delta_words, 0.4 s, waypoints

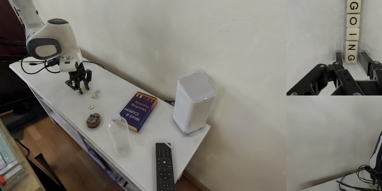R -326 551 621, 0 100 -1, 63 1 78, 34. Camera 563, -2 70 72, 100 3 0

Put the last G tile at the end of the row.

R left 2 up 43 away 1 open 1
